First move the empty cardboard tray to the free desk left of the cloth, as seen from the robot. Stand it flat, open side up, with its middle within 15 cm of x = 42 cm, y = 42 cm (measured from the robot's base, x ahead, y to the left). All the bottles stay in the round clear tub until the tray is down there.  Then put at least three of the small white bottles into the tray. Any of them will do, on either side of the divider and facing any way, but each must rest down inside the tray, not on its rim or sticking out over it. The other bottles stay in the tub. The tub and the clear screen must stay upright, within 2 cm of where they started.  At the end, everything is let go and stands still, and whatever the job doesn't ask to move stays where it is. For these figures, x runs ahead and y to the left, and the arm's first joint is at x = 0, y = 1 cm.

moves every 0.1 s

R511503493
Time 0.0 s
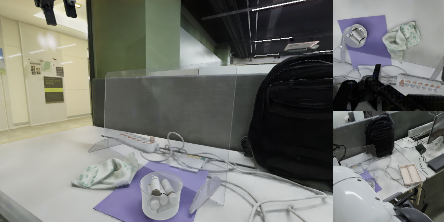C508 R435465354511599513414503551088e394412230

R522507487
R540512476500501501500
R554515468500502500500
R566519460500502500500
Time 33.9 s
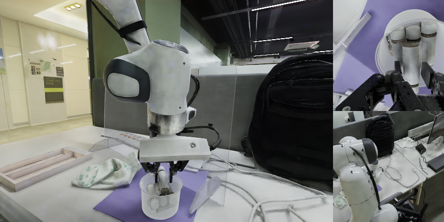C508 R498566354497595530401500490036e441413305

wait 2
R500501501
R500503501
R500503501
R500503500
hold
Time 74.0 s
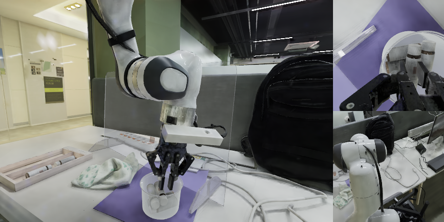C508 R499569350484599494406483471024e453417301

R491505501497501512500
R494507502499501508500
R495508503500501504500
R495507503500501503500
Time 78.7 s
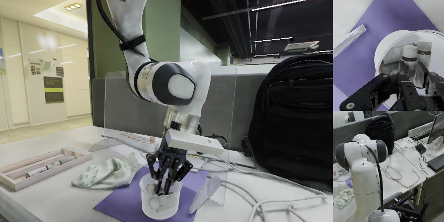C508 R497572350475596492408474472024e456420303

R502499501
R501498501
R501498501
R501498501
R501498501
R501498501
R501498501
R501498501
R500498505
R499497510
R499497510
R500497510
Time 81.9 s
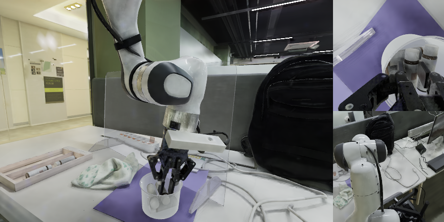C508 R500572349482598494406481470026e455418302

hold
hold
hold
R500501500501501499500
R501502500501500496500
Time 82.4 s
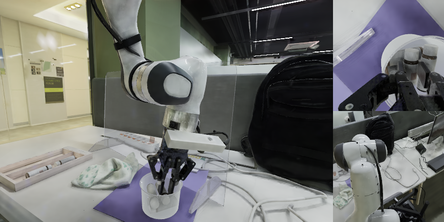C508 R500572349482598494406482471026e455418302

R502502500502500494500
R502503500502500493500
R501503500502500494500
R502502500502500494500
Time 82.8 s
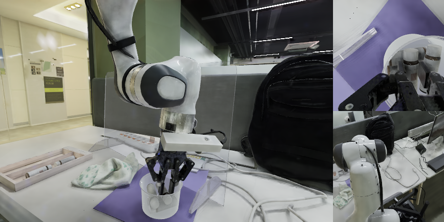C508 R500573350488599496405488471026e454418302

R502501499501500496500
R502500499
R502499499
R503499499
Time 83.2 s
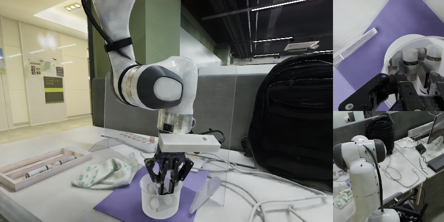C508 R500573350491600497405490471026e453418302

R502500500
hold
hold
hold
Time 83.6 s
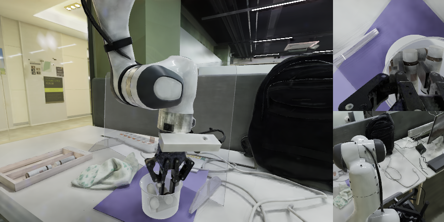C508 R500573350491600497405491471026e453418303

hold
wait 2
R500501500500500500474
R500501500500500500473
R500501500500500500477
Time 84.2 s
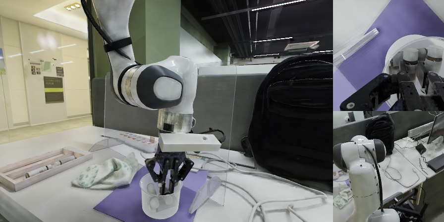C508 R500573350491600497405491471021e453417302

R500501500500500500478
R500501500500500500478
R500501500500500500478
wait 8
R500495500
R500490500
R499477500
R499465500
R496447500
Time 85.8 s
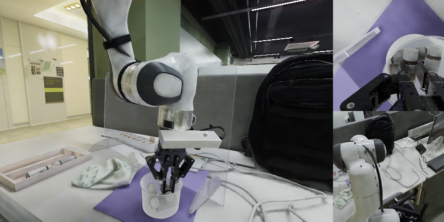C508 R501570350492600498405492471021e451416301

R492433499
R470430505499503501490
R449432511499506500490
R425448518499508500490
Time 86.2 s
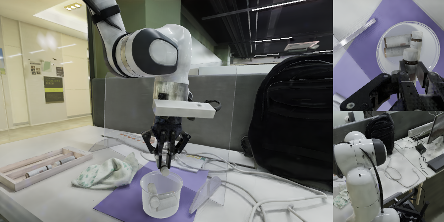C508 R496554354493600498404493475021e440408294

R410462522499510500490
R404476522499512500490
R405485522499513500490
R408489523500515500490
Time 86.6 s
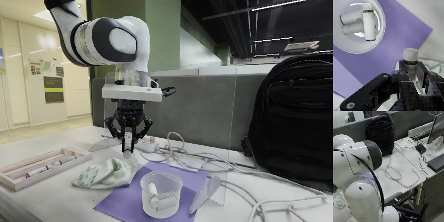C508 R468548362494600497401494485021e427403290

R411492525501516500490
R413493527502517499490
R414493528502517499490
R414493529501518499490
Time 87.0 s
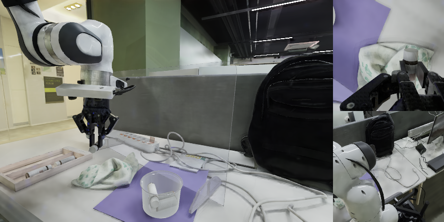C508 R442547371496600498400496501021e420403289

R414493530501518499490
R415493531501518499490
R416494533501517498490
R416495536500517498490
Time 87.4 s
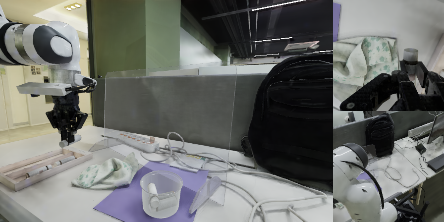C508 R416546378498600500402498518021e415403291

R415498538500517499490
R414504539499516500490
R414509539498515501490
R416520539498514501490
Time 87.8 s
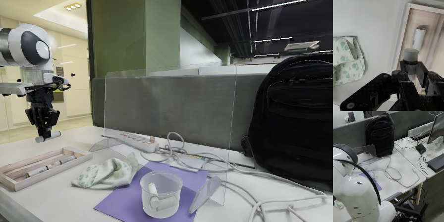C508 R390546387500600503406500533021e413406299

R418528538497513501490
R429544535496511500490
R439557532496510500490
R460565526496507500490
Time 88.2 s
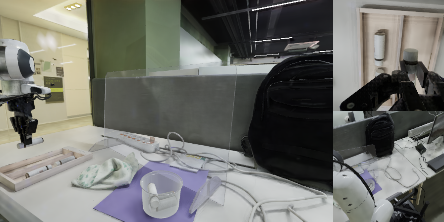C508 R368557394501600502409500542021e410414314

R475567522497505500490
R488559519498503500490
R496548516
R498533515
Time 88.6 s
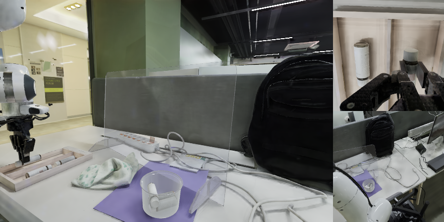C508 R364574396500600499411501545021e407425327

R499522513
R498510512
R499504511
R499500510
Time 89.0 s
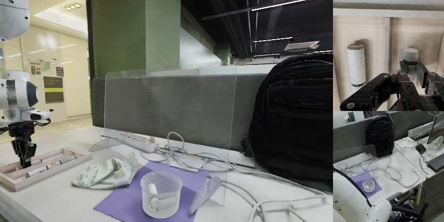C508 R364579397500600499411500545021e407429330

R500499509
R500499509
R500500508
R500500507
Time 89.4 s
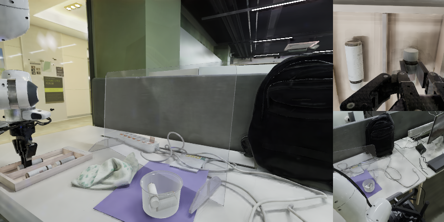C508 R364578398500600500411500545021e406429330

R500501504
hold
hold
R502500498
